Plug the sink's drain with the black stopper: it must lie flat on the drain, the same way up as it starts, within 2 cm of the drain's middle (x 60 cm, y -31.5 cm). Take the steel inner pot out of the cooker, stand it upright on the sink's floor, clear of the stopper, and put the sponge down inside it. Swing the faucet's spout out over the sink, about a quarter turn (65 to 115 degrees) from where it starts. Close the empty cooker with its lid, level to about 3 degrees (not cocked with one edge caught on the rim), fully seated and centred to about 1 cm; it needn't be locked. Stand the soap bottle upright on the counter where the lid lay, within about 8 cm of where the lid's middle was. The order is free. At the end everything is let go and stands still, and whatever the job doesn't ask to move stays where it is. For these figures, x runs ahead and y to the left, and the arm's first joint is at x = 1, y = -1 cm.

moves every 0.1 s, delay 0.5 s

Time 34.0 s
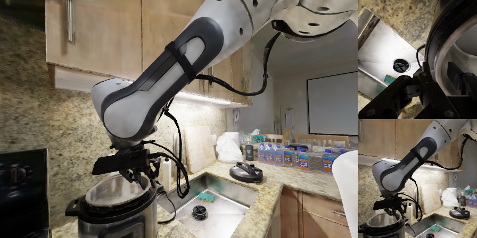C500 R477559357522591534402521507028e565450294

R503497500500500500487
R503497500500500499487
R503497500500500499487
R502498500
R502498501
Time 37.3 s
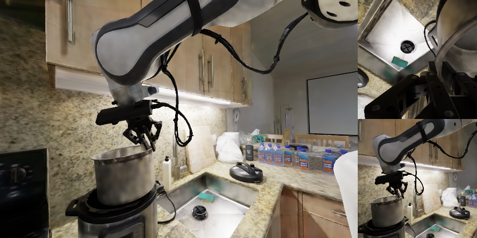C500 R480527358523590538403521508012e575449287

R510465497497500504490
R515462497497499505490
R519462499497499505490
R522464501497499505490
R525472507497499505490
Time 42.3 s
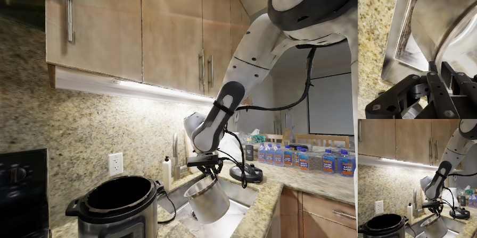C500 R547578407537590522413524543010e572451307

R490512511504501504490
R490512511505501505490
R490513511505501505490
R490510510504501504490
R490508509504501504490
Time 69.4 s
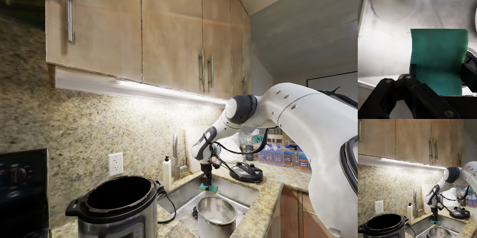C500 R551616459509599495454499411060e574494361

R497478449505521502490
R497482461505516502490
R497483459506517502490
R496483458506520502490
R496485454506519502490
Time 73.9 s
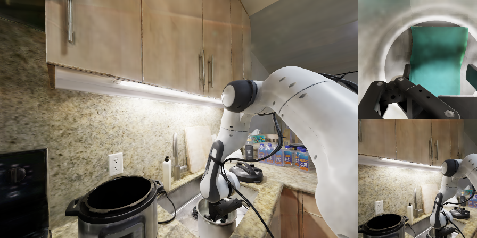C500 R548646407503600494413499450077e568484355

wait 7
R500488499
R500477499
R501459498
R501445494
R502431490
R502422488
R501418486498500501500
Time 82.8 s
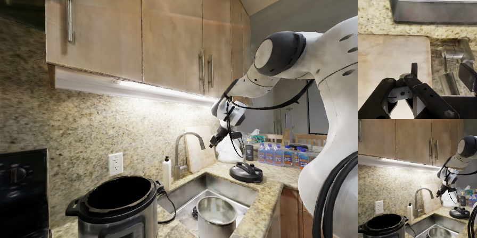C500 R561551471459582541430501429057e585462332

R499500497
hold
hold
hold
hold
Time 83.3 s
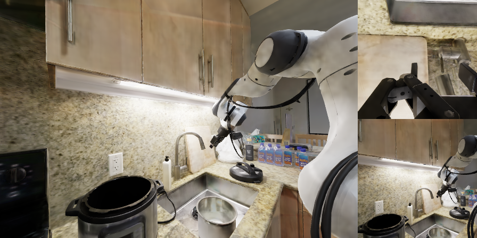C500 R561551469457581540432500427057e585461332

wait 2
R505501504499502500500e501502503
R517505511497506500500e503506509
R534512521495512500500e507512518
R555521532492519500500e510521529
R573532542489525499500e514531540
R587542549487530498500e515540549
R594549551486533497500e515548554
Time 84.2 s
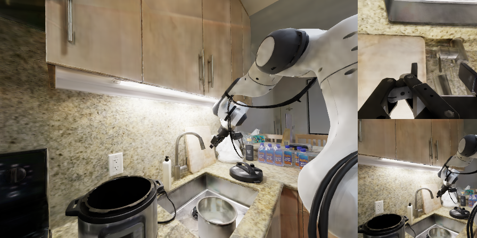C500 R561551468457581540432499427057e586461332

R596553549487534495500e513553555
R593552545488533493500e511556553
R585548539489531491500e508556548
R573541534491528490500e505552542
R557533529494523490500e502546535
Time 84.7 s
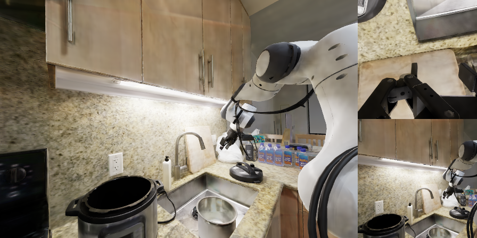C500 R585558475467585541415493448057e590466338

R537523524496516492500e499537527
R519515520497509494500e497527519
R507508516498505495500
R501505514498503496500
R499505511499502496500
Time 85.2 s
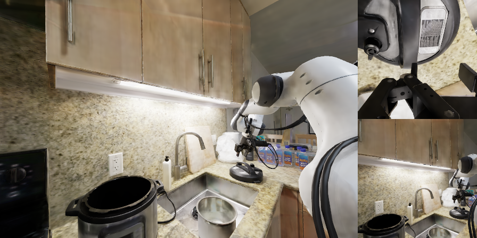C500 R620574485489592538401494486057e595480351

R499506510499501496500
R500507509498501495500
R500506509499501496500
R500504507
R500502504
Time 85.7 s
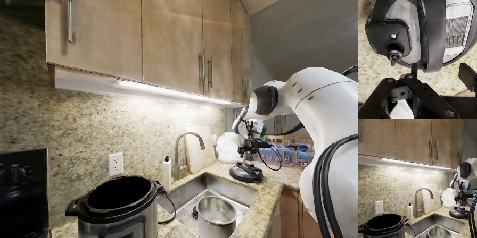C500 R627577488495593537400496495057e595486355

R502500501
R502498500
R501498499
R500498498
R499499498
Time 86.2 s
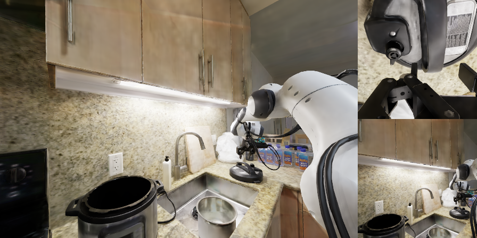C500 R626579490498593536400500496057e594488357

R499500498
R499500498
R499500498
R499500498
R499500498
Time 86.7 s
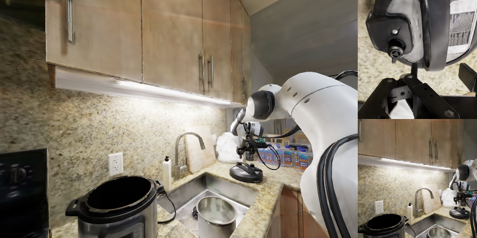C500 R627579491499593536400500496057e594489357

R499500498
R499500498
R499500498
R499500498
R499500498
R499499498
R499499498
R499499498
R500498498
R500498499
hold
R499506499500496500500
R498515498500493500500
R499521498500490500500
R500524499500490500500
R502519502501493500500
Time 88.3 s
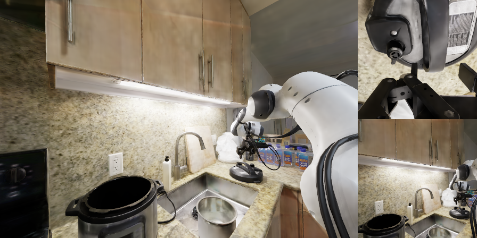C500 R627579490499593536400500497057e595488357

R502519505502495499500
R502518508502497499500
R502517509503498499500
R503516510503499499500
R504515510503499499500
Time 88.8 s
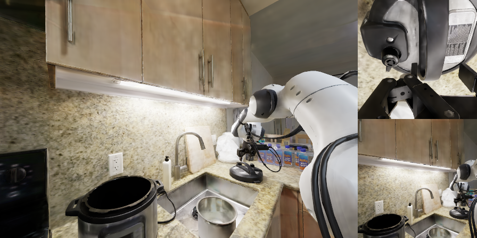C500 R625583488495594534401499489057e596488357

R505515510503499499500
R505515511504499499500
R505514511504499499500
R504512511503500500500
R504509510503500500500
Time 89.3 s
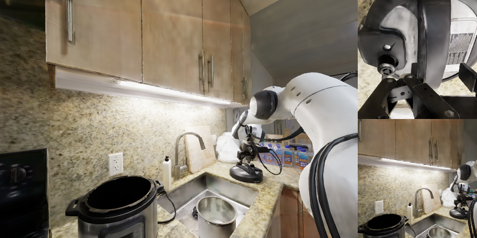C500 R625587487494594532401499486057e597489357

R504507511503500500500
R504506511504500500500
R504506511504500500460
R503505510503500500460
R502504508502500500460
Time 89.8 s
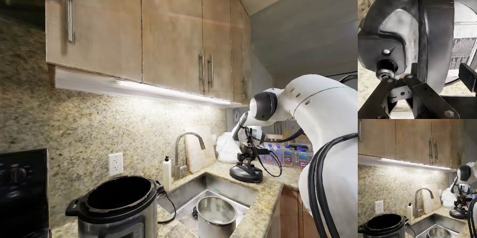C500 R625590487494594532401499485057e597491358

R501501507501500500460
R501499506501500500463
R501498504501500500472
R501498503500499500472
R501499502500500500472
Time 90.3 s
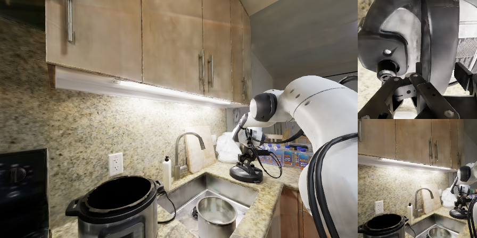C500 R626591488495594534401500486042e597492359

hold
hold
hold
R500499498
R500499498
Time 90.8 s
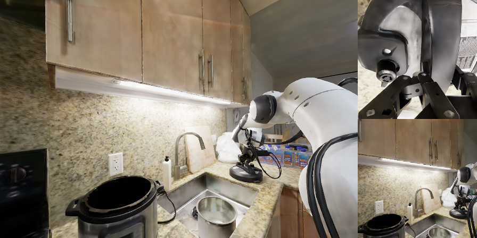C500 R626592489494593535401499485029e597493359

R500499498
R500499498
R500499498
R500499498
R500499498
R500499498
R500499498
R500499498
R500499498
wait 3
R499489499
R499479499
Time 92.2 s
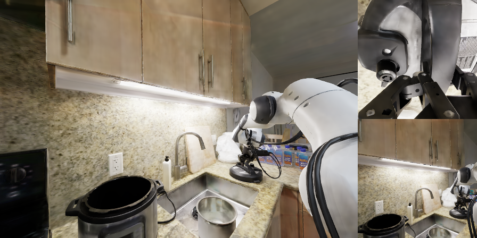C500 R626592490494593535401499486029e597493359

R494466494
R489453491
R479449483
R471451473
R469460468
R467467462
R467470459
R467470458502501498490
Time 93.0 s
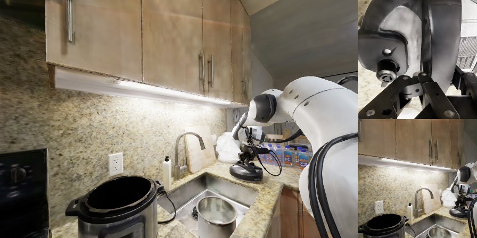C500 R626587489494594534401499485029e596491358

R475474467503502498490
R474472467504502498490
R474471467504502498490
R471469464504502497490
R477472471504501497490
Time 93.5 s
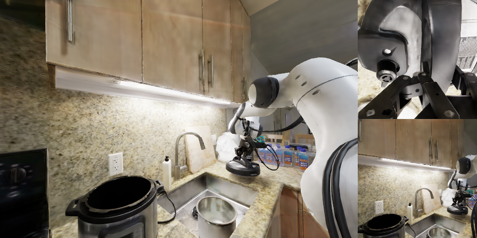C500 R615577480492594532401497484029e592478350

R475470470504501497490
R474469469505501497490
R472468466505501497490
R477472472505501497490
R476471471505501497490
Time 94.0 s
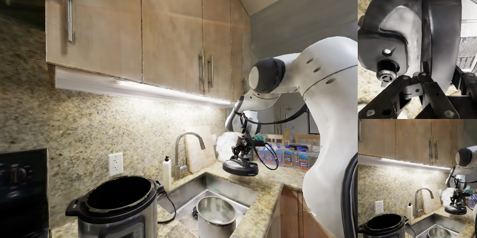C500 R605572469492595531401496484029e587468341

R474470471505501496490
R471468468505500496490
R476471475505500497490
R474471474506499497490
R473471473506499497490
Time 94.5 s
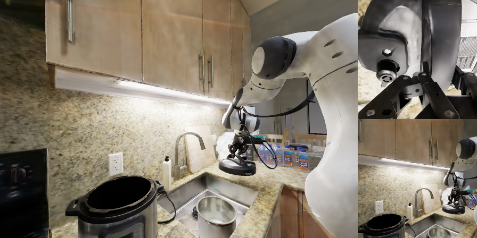C500 R596567459491595531401496484029e584461331

R469470471506499497490
R474473478506499498490
R471472477506498498490
R470471476506497498490
R466471473506497498490
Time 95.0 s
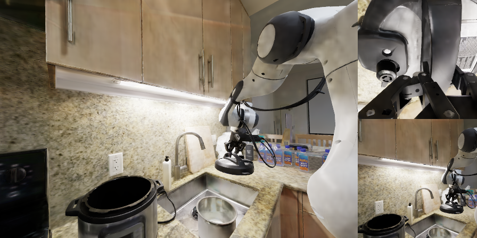C500 R586562449492595530401496483029e581455321

R472473478506498498490
R471473477506497498490
R469473476505496498490
R466473473505495498490
R472475479505496498490
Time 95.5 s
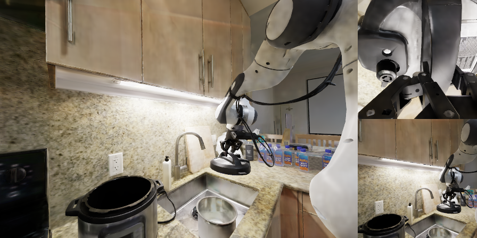C500 R576557440490595530402496481029e580452311

R470475477504496498490
R469475476504495498490
R465474473504494498490
R472476479504496499490
R470475478504495499490
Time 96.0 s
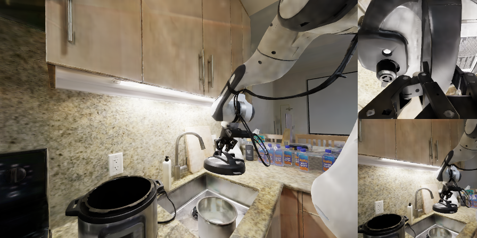C500 R564554431488595530403495475029e579450302

R468475477504495499490
R463475475505494500490
R470477480505495500490
R468476479505495500490
R467476478504495501490
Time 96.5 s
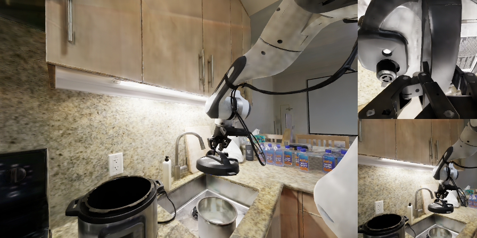C500 R553550423485595529405495469029e579449294

R462475475504494501490
R469476481504496502490
R467476480504495502490
R466476479504495502490
R461475476504494501490
